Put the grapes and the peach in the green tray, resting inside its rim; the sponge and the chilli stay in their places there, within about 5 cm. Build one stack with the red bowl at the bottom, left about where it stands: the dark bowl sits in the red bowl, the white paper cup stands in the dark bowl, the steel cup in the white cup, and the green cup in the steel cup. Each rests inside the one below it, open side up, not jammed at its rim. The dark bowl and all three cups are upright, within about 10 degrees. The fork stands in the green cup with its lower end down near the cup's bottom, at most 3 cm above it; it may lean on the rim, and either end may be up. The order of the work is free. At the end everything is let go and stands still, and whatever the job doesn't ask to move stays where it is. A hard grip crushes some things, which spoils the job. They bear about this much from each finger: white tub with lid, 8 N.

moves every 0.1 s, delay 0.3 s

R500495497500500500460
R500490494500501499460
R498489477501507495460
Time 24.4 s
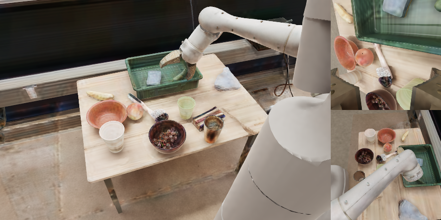C547 R509655446443580482577559522165e605572387

R497491462503512492460
R498496446504517485460
R499502439503522481477
R498500461503512488493
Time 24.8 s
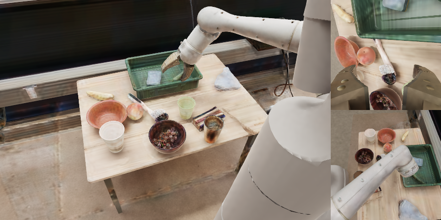C547 R508653439446583487582555516110e606565383

R496503462501512488500
R498505472500511491500
R493505459500511487500
R495511449498521483500
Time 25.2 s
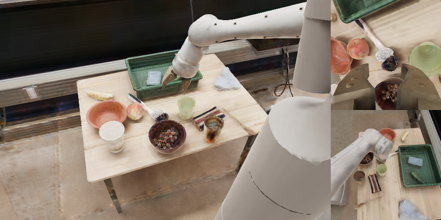C547 R508654419463593501593537492079e602548373

R491512440497518482500
R492512450496514486500
R492512458496512489500
R495513467497508493500
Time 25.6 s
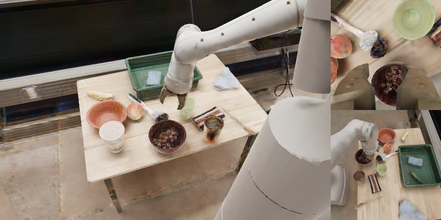C547 R507659398488599504591513461079e590539372

R494513474498503496500
R498511485
R498509492
R499506497
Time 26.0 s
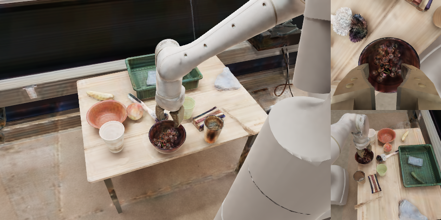C547 R505663385499600501586501449079e581539375

R499503498
hold
hold
hold
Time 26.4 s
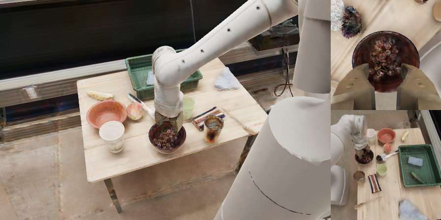C547 R505666383500600500586500448079e578540377

R499505499
R499510499
R499522499
R500531500
R501532499
R501529499
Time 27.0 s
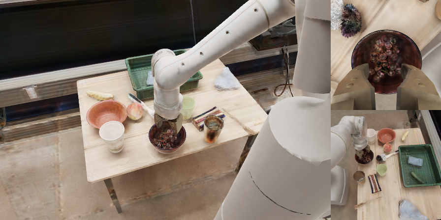C547 R504669382500600501586501449079e577542379

R501521499
R502513499
R501506500
R501502500
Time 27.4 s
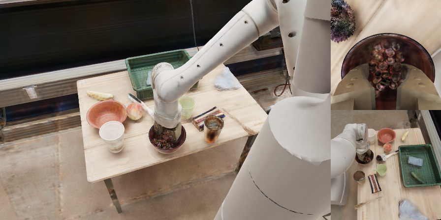C547 R504681382500600501586500449079e573548385

hold
hold
R501500500500500500460
R501500500500500500460
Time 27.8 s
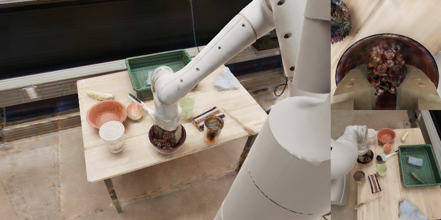C547 R504683382500600500586500449079e571549386

R501500501500500500460
R500500501500500500460
R500500501500500500460
R500500501500500500460
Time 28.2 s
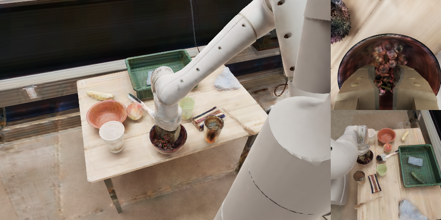C547 R504683382500600500586500449053e571549386

R500494500
R500489500
R499475501
R499464501
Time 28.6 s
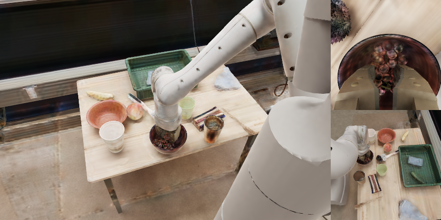C547 R504683382500600500586500449053e572549386

R499461502
R499463502
R499474501
R499483501
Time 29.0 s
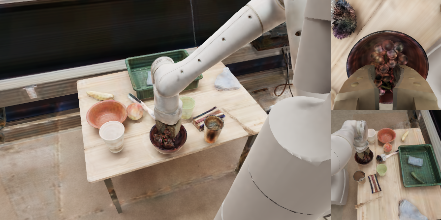C547 R505673382501600500586499449053e575544381

R500492500
R499496500
hold
hold
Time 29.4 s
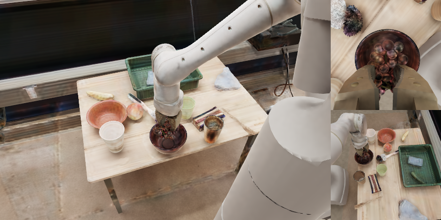C547 R505664382500600500586500449053e579539376

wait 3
R500495502
R500490503
R500483516500502501490
R501480529
R503485548502506501490
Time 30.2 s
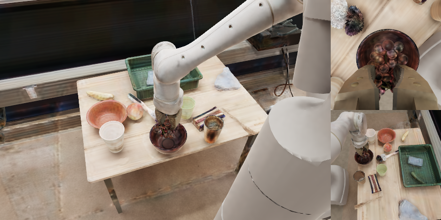C547 R504662382500600500586500449053e580538375

R503491559502509502490
R504498565502510502490
R505503567502511502490
R504507566502510502490
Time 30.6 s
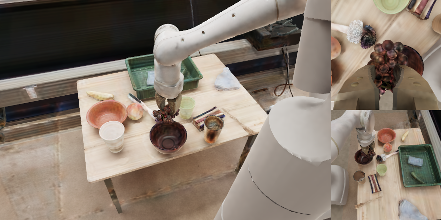C547 R504655397498600501583502445053e582538374

R503508566502510502490
R502509566502510501490
R502510566503510501490
R501510565503510502490
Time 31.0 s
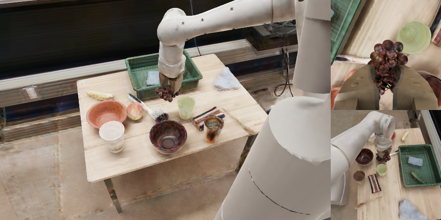C547 R506655425495600505574507433053e582544381

R502510565502510501490
R502511565502510501490
R500512564503510501490
R500515563503510501490
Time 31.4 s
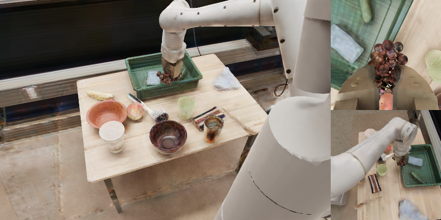C547 R508656453494599510563512423053e577553389

R499518561502509501490
R499523553502508500490
R499526548502507500490
R498530536501504500490
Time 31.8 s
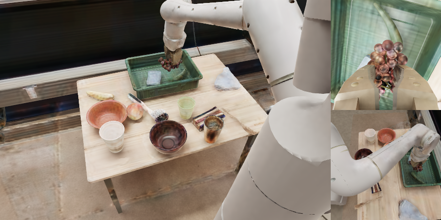C547 R509659481493598516550517415053e568566398

R498534529500503500490
R498535516
R498535506
R498529501
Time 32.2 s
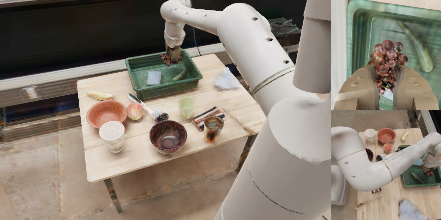C547 R510668500494598519542520411053e559582406

R498522501
R498514501
R498510500
R499505501
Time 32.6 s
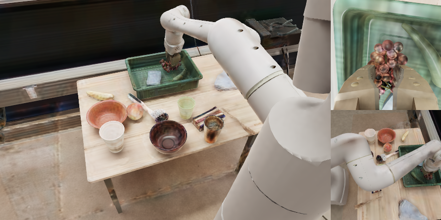C547 R510680502494598518541519411053e555592408

R499503500
hold
hold
hold
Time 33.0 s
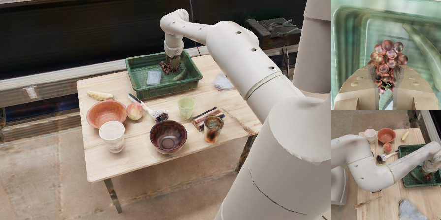C547 R510683503494598518541519411053e554594409

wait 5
R499500500500500500523
R499500500500500500523
R499495500500500500518
R501488500
R500475497
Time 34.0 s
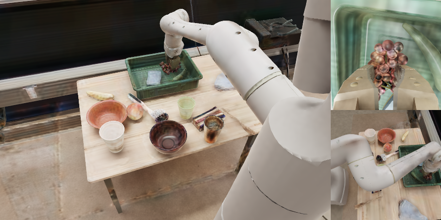C547 R509683503494598519541519411064e554593408

R498465494
R490464477499500500500
R483468461498499499500
R476474449497498499500
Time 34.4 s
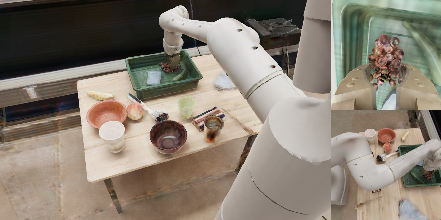C547 R508678502495598519542519411074e555589408

R474479444497498500500
R473485440496497499500
R473488441496497499500
R472491440496497499500
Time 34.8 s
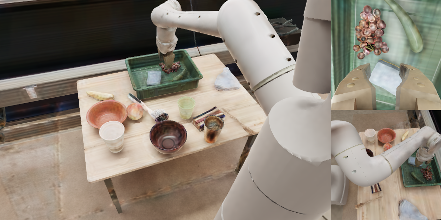C547 R500668484496599515543515411074e557574403

R469492439496497499500
R469493440496497499500
R470494441497496499500
R473496447497497499500
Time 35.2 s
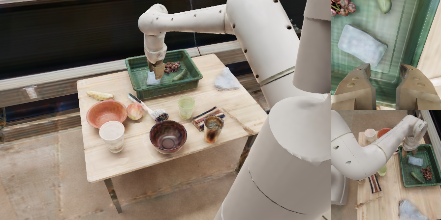C547 R489666458497600508546508411074e558564398

R475497452497497499500
R479499459497498499500
R482501463
R486503472499499499500
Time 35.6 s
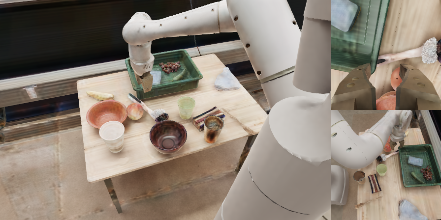C547 R477665435499600503549503413074e555558395

R489504479
R493505488
R496505493
R499502498
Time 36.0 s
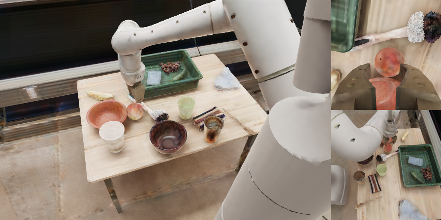C547 R471666422500600500550500413074e551557394

hold
hold
hold
R500504500500500500527
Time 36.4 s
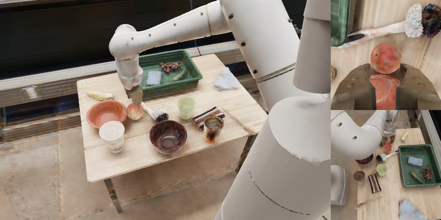C547 R469668419500600500550500414074e549557394

R499509500500500500527
R500522500500500500513
R500532499
R502533499
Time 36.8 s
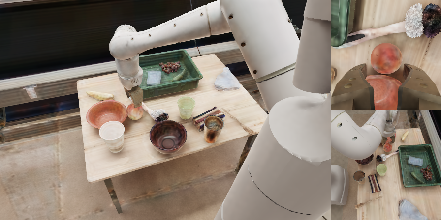C547 R469669419500600500550500414093e549558395

R502529499
R502520500
R501513500
R501506500
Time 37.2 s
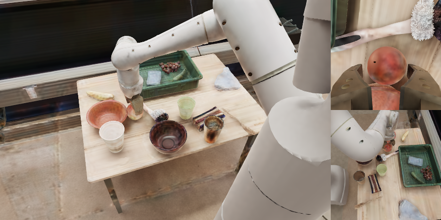C547 R469680419500600501550501414100e547563397

R501502500
hold
hold
R501500501500500500466
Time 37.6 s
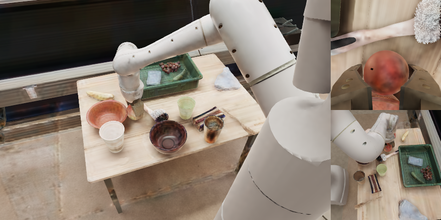C547 R469684419500600500550500414100e546566398

R500500501500500500466
R500500501500500500481
R500500501500500500485
R500500500500500500486
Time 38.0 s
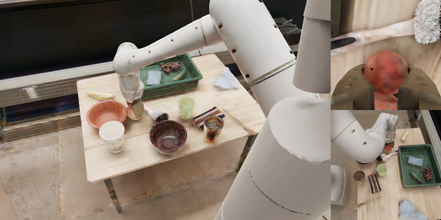C547 R469684419500600500550500414084e546566398

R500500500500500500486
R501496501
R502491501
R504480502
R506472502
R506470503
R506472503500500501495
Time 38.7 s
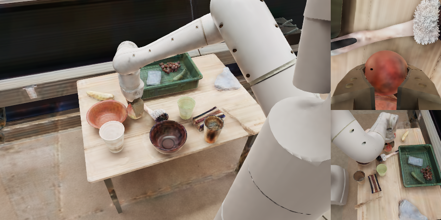C547 R470682419501600500551500414081e546564398

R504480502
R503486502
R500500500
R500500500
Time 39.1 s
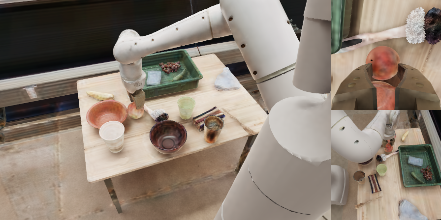C547 R472672420500600500551500414067e550559395

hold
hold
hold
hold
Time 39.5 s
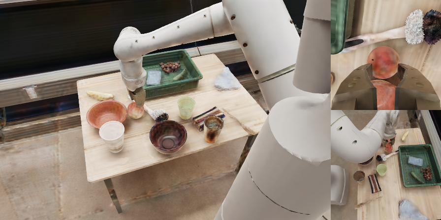C547 R472671420500600500551500414067e551558395

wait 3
R498504500500498500533
R495508501500496500533
R493520501500494499519
R492530501500491499500
R495532499500494500500
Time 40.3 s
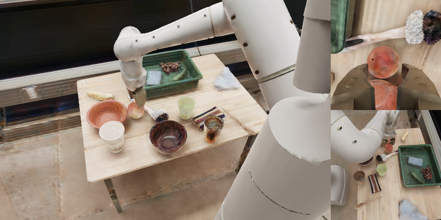C547 R472671420500600500552500415089e551559395

R498529499
R500521499
R500515499
R499507499
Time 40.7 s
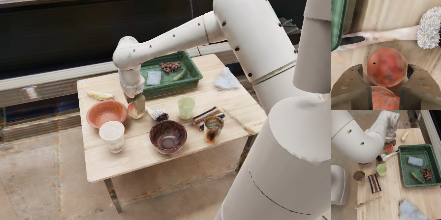C547 R470681421500600500559501419100e547564398

R500504499
R499502500
hold
hold
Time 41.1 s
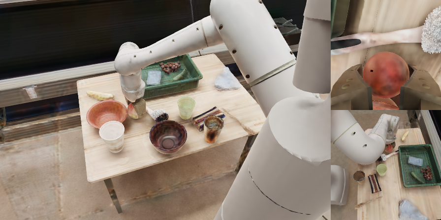C547 R470685421500600500559500419100e546567399

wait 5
R500500500500500500467
R500500500500500500467
R500500500500500500479
R500500500500500500481
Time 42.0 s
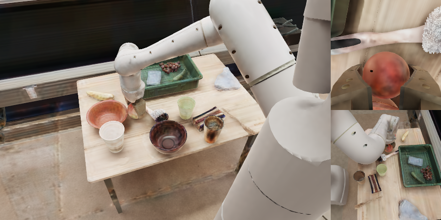C547 R470686421500600500559500420094e546567399

R500500500500500500481
R500500500500500500481
R500496500
R500492500
R501480500
R502472500
R502469502
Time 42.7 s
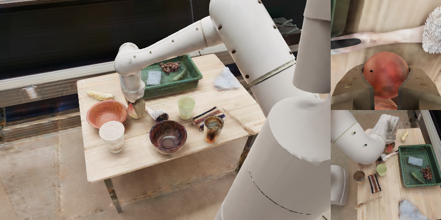C547 R470685421500600500559500420086e546566399

R502471502
R501479501
R501487501
R502494500
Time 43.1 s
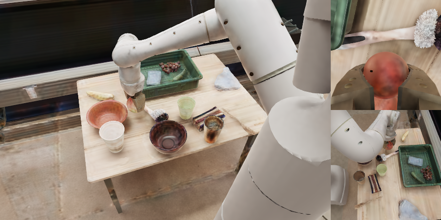C547 R470676421500600500560500420086e548562397

R502497500
R502498499
R502498499
R502499499
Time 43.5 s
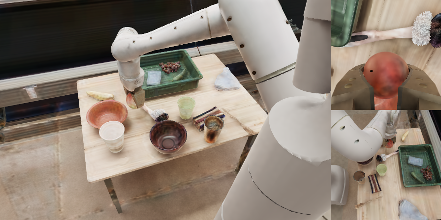C547 R470671421500600501560501420086e549560395

hold
hold
hold
hold
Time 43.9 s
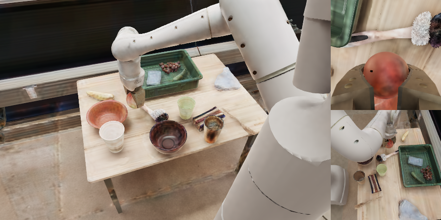C547 R470671421500600500559500420086e550559395

hold
R500494501
R500488503
R498479518501505501490
R497474532501509502490
R497478551502515503490
R496484563503520504490
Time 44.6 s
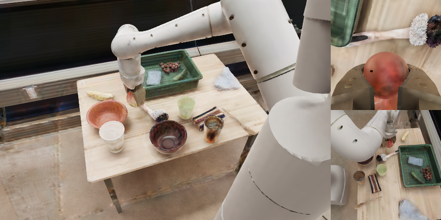C547 R471668422500600500559500419086e550559395

R497493569504522504490
R496498570504522504490
R496504569504522503490
R495509568504522503490
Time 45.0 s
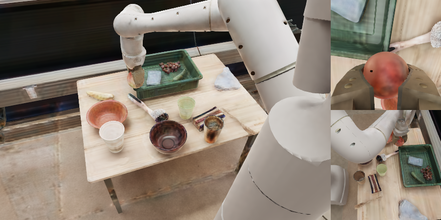C547 R470659444496600504538505407086e549561397

R495518560504520502490
R496525553504518501490
R495535539503514501490
R496541528503512501490
